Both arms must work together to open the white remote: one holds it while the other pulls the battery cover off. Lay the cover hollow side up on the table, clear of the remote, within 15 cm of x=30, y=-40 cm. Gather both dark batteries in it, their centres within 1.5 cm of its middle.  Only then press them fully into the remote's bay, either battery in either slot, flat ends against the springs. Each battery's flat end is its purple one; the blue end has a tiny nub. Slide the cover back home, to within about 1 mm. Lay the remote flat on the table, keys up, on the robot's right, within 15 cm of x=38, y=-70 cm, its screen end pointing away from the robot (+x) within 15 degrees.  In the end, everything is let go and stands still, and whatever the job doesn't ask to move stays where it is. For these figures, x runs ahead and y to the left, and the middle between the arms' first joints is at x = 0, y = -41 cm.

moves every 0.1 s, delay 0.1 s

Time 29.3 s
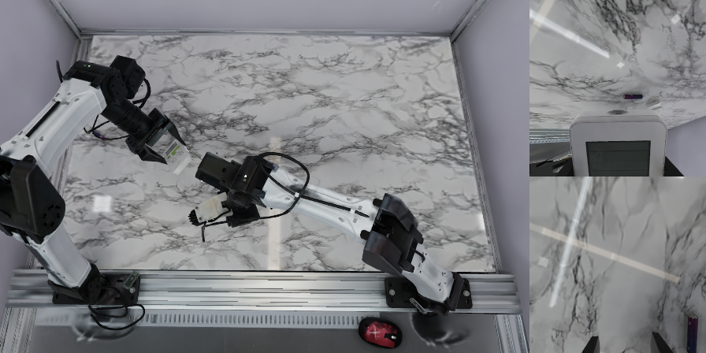C573 R479702292476597491465501594037 L446686324554580475566478572055

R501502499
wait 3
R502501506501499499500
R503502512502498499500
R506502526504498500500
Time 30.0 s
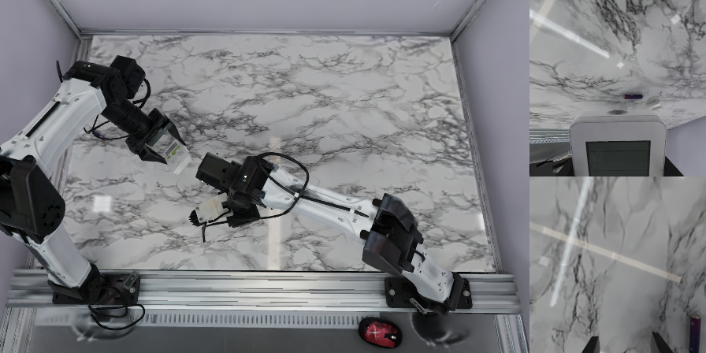C573 R479703292477597490465501594037 L446686324554580475566478572055

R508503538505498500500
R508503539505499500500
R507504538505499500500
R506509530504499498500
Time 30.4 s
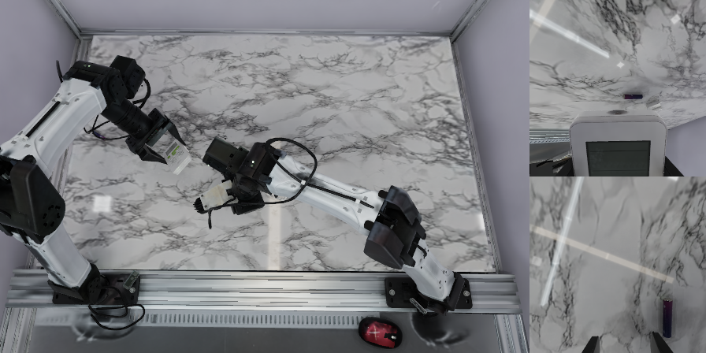C573 R481701301474596493464497593037 L446686324554580475566478572055

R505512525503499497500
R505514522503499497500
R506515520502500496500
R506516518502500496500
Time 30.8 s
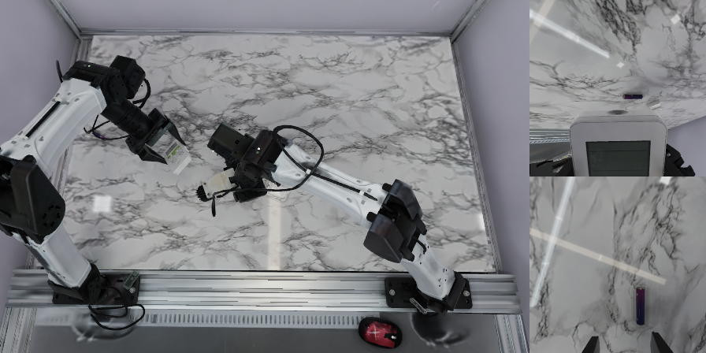C573 R482700307471596496463493593037 L446686324554580475566478572055

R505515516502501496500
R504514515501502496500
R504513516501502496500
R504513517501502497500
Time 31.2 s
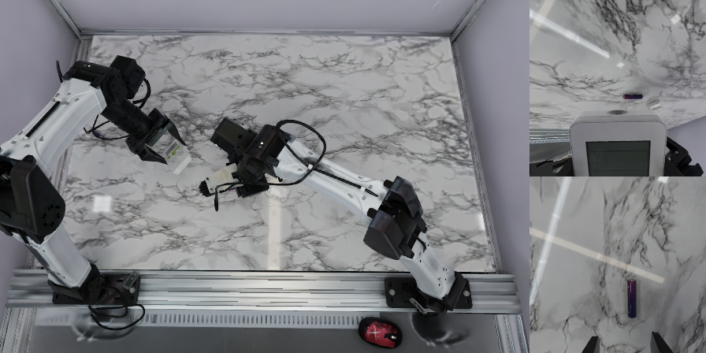C573 R483700310471596497464492593037 L446686324554580475566478572055

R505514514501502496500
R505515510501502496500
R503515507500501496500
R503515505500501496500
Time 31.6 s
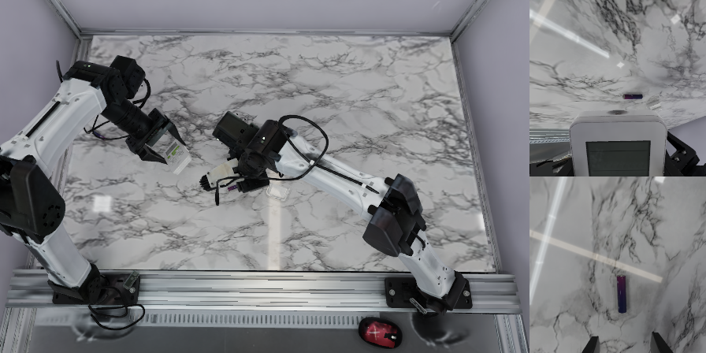C573 R483699312471596498465491593037 L446686324554580475566478572055

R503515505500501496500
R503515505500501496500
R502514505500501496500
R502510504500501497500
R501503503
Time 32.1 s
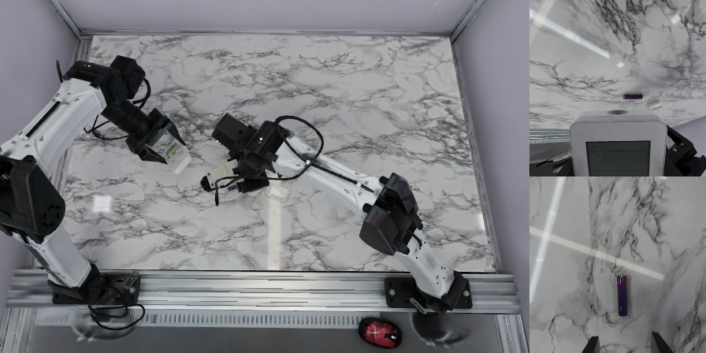C573 R483703313473596498465493593037 L446686324554580475566478572055

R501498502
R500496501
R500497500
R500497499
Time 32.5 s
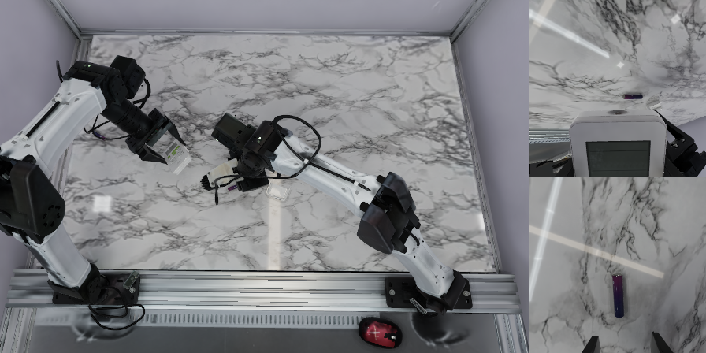C573 R484704314474597498466492594037 L446686324554580475566478572055

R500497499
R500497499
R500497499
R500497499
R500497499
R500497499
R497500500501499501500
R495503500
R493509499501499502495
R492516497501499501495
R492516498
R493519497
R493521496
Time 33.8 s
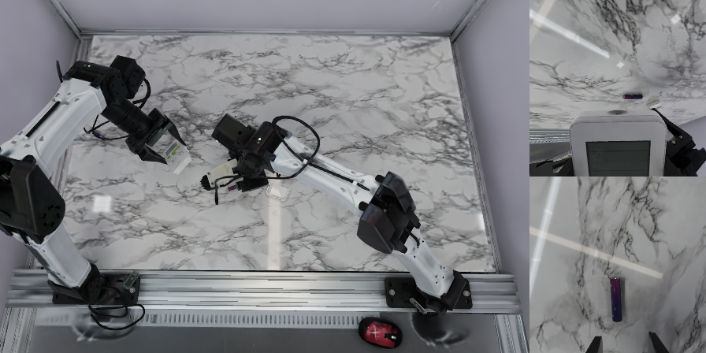C573 R483705315473596499466491593033 L446686324554580475566478572055

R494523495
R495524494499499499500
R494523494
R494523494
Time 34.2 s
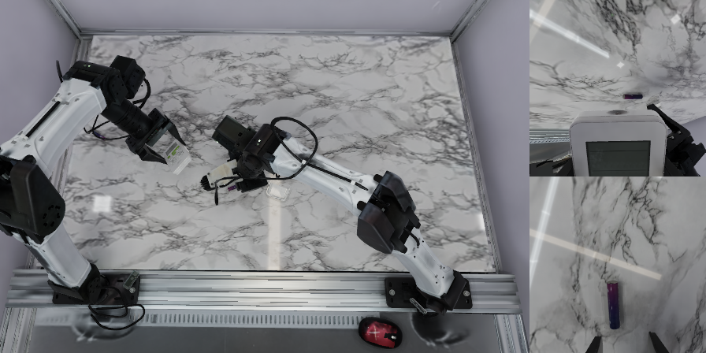C573 R482707315472596500466490593033 L446686324554580475566478572055

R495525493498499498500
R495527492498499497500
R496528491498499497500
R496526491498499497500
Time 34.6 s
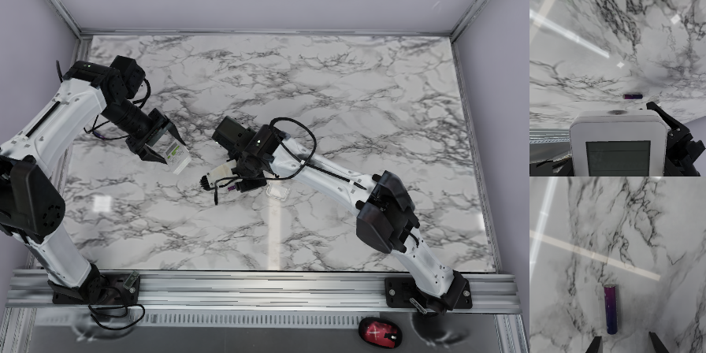C573 R482708315472596500466490593033 L446686324554580475566478572055

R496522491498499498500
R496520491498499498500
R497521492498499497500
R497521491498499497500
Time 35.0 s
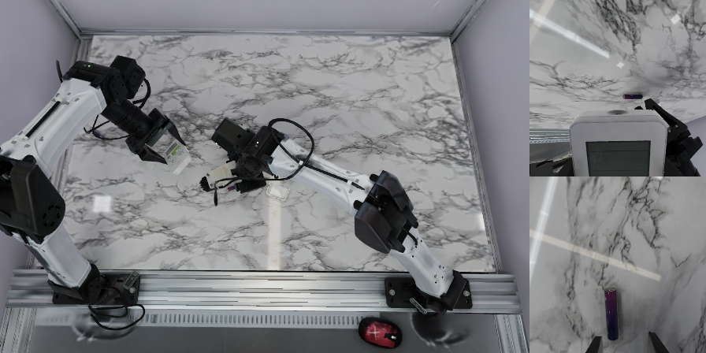C573 R482709315472596500466490593033 L446686324554580475566478572055

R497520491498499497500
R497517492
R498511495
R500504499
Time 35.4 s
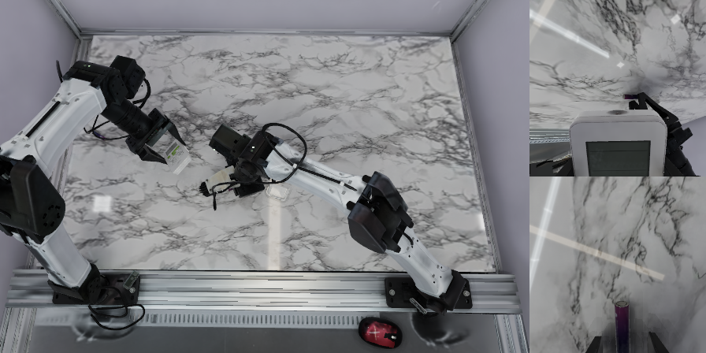C573 R481714313474597498464492593033 L446686324554580475566478572055

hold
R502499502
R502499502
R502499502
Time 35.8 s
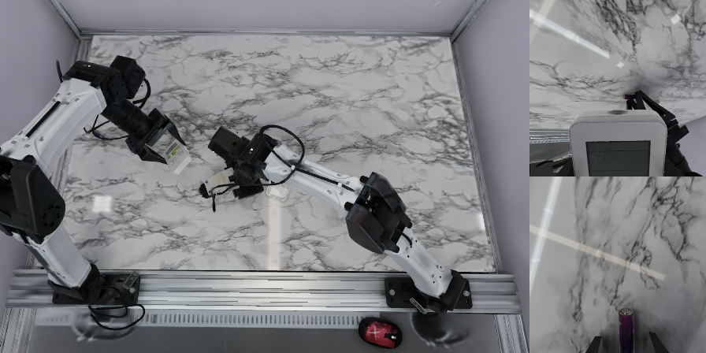C573 R480715313474597498464493593033 L446686324554580475566478572055

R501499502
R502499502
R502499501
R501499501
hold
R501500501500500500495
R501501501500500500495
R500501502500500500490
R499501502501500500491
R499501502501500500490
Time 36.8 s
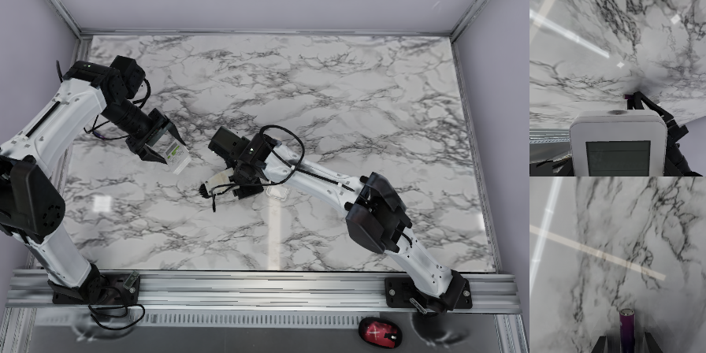C573 R480715312474597497464493593024 L446686324554580475566478572055

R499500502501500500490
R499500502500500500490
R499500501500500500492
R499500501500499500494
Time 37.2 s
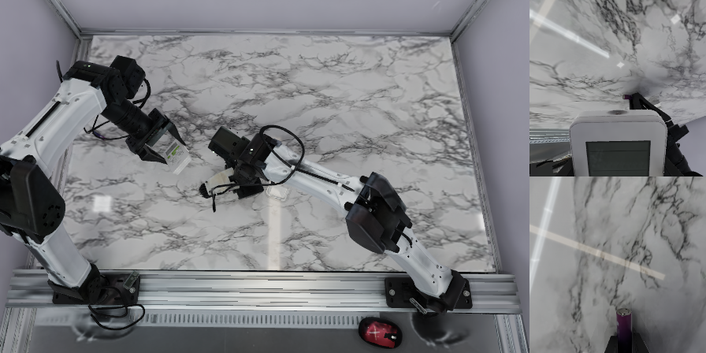C573 R481715313475597498464493593011 L446686324554580475566478572055

R499500501500499500495
R499500501500499500495
R499500501500500500495
R499498501500500500505
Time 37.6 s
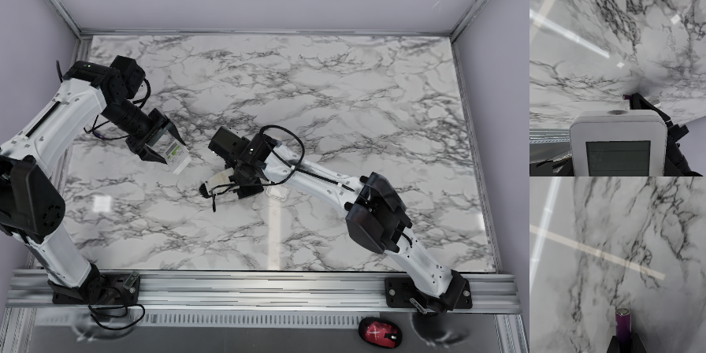C573 R481715313475597498464492593009 L446686324554580475566478572055

R500495500
R501489500
R501482499
R502474499500500500500
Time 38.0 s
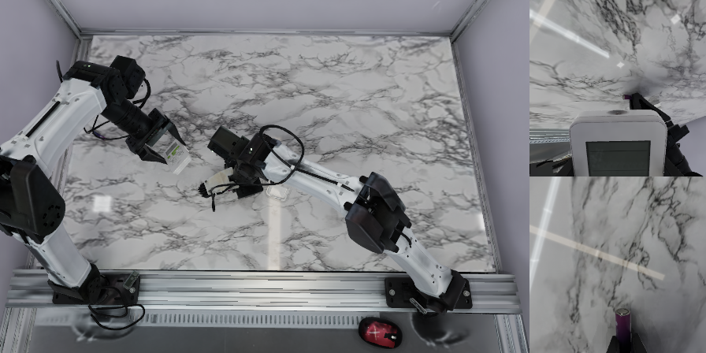C573 R480714313474597498464492593009 L446686324554580475566478572055

R503470499499501499500
R506465501500506500500
R509461504500511502500
R529467505498525501500
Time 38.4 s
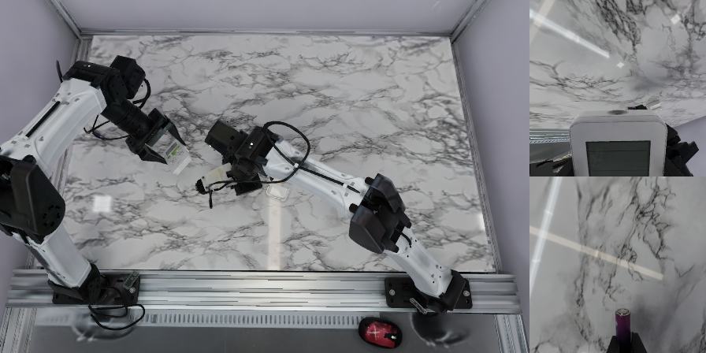C573 R480708313474597499465492593009 L446686324554580475566478572055

R547463507498537501500
R568463506497550499500
R574462510499558499500
R571471509500562499500
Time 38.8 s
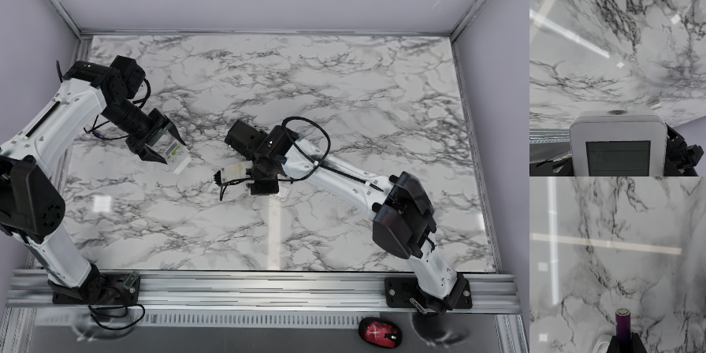C573 R496704312482598500496499600009 L446686324554580475566478572055

R570483506499565497500
R560491504499566497500
R551494503500567497500
R535494503503568498500
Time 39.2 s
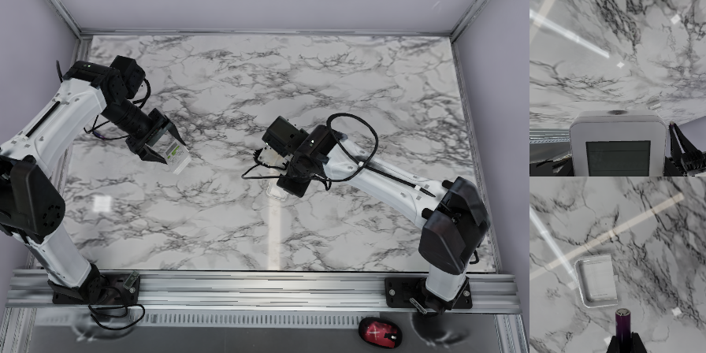C573 R518701312491599506552500585009 L446686324554580475566478572055

R525494502505568498500
R510496500508568499500
R502498498509569498500
R486500495510566499500
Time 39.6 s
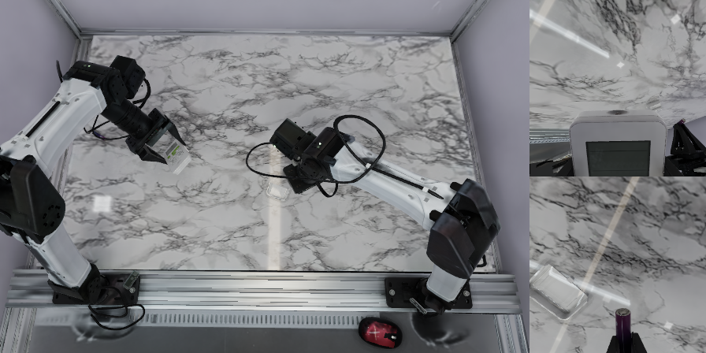C573 R524701313500599512592496539009 L446686324554580475566478572055

R474503495511564499500
R465505498512556501500
R463504499512549502500
R472505500510534502500
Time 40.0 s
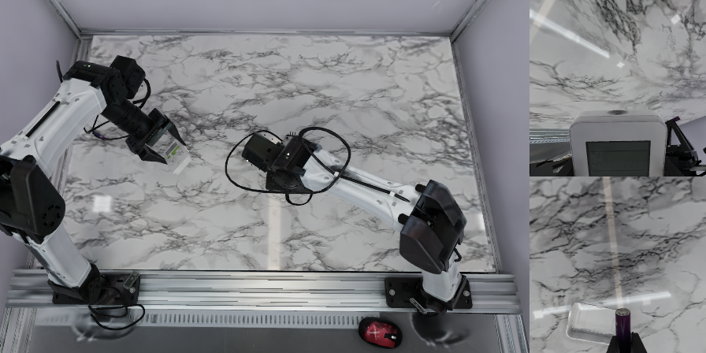C573 R513704312508598518599495485009 L446686324554580475566478572055

R480506501508521502500
R496506500505510499500
R502504499504504498500
R502500500504502498500
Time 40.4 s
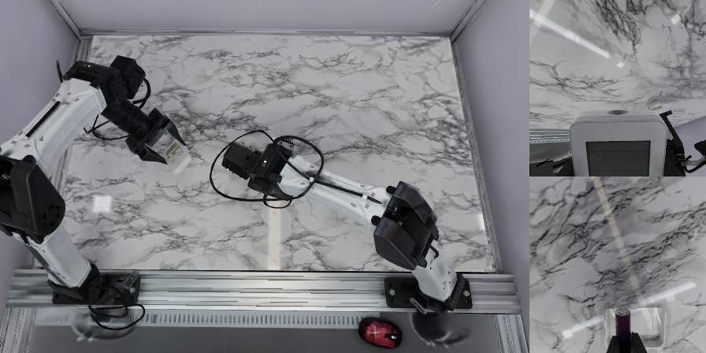C573 R506707311510597521593498464009 L446686324554580475566478572055

R502499500503501498500
R502499499503500498500
R502499499503500498500
R502499499503500498500
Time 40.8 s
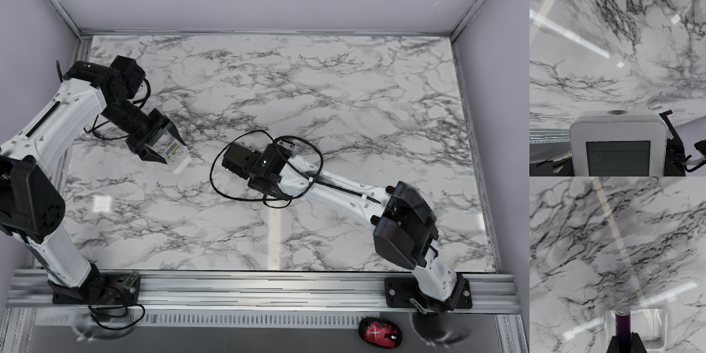C573 R506707312510597521593499463009 L446686324554580475566478572055

R502499499503500498500
R502499499
R502500499
R502500499
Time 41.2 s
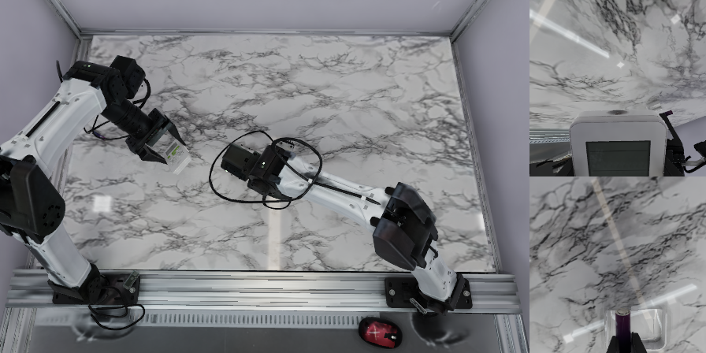C573 R506707312511597523593499463009 L446686324554580475566478572055

R502500499
hold
hold
hold
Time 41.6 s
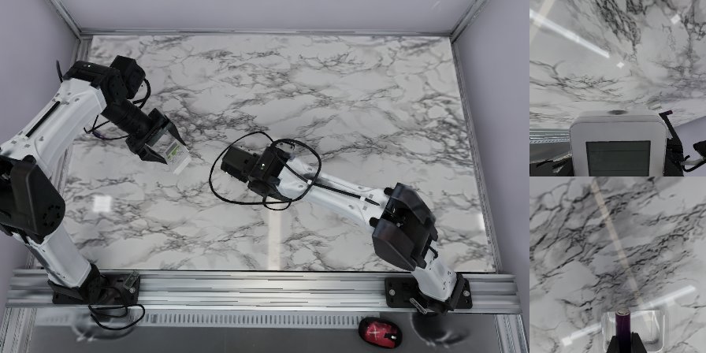C573 R506707311512596524593498463009 L446686324554580475566478572055

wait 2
R499500500
R498501500500500502500
R498504500
R498507499
R497505499
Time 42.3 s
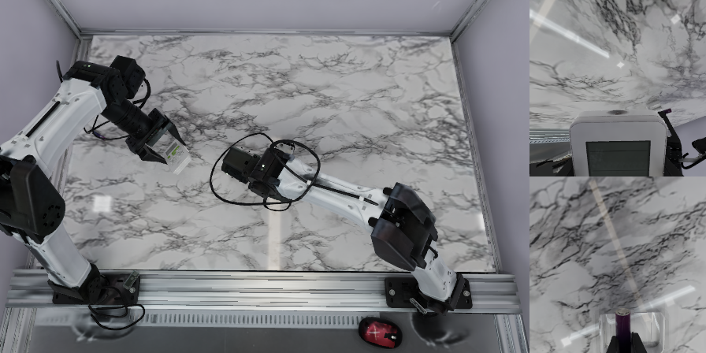C573 R507709311512596524593497463009 L446686324554580475566478572055

R497504499
R497503499
R497503500
R496503500
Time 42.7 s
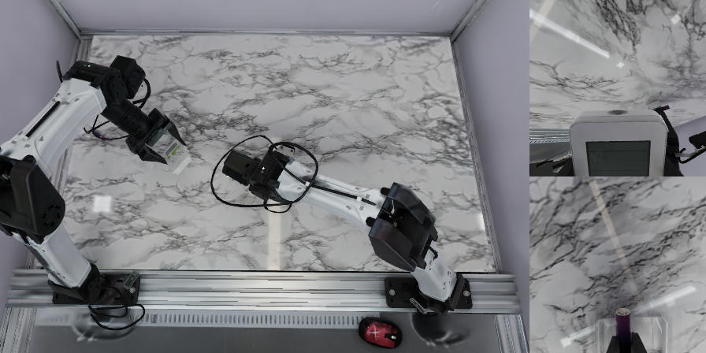C573 R507711311512596524593497463009 L446686324554580475566478572055

R496504499
R497505497
R497505495
R497503495499499501500
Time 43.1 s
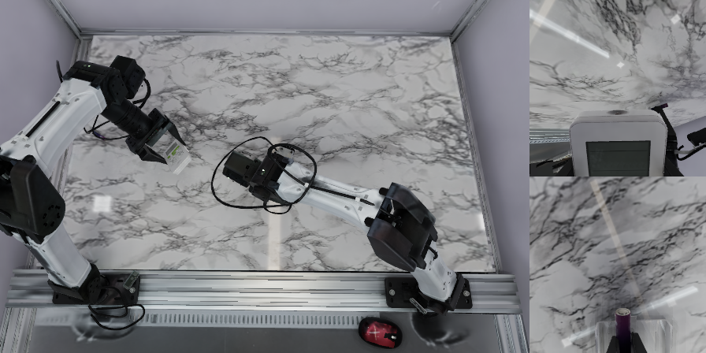C573 R507713310512596524593498463009 L446686324554580475566478572055

R496501496
R498501498
R498501498
R498500499
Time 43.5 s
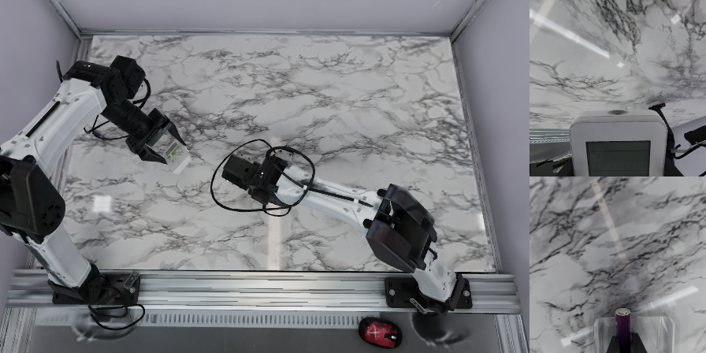C573 R506713309511596524593498464009 L446686324554580475566478572055

R498500499
R498499499
R498499499
hold
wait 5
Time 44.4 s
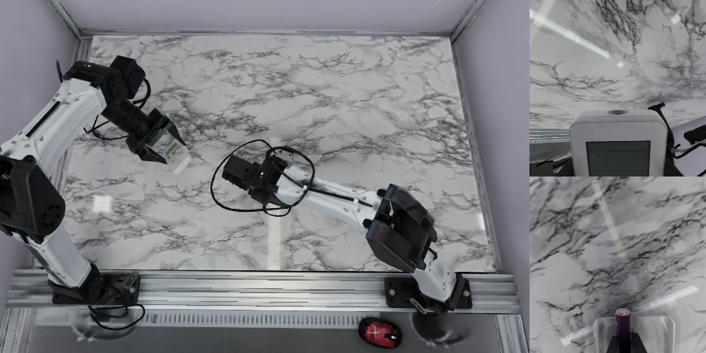C573 R506714309511596524593498464009 L446686324554580475566478572055

hold
hold
hold
R499499501501500500514
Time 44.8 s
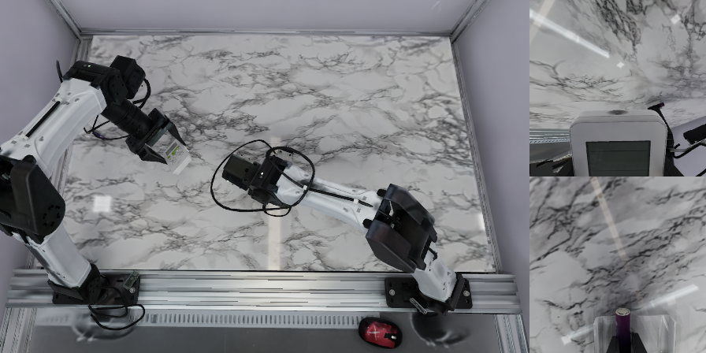C573 R506714309511597523593498464009 L446686324554580475566478572055

R500499501501500500507
R500499501501500500505
hold
hold
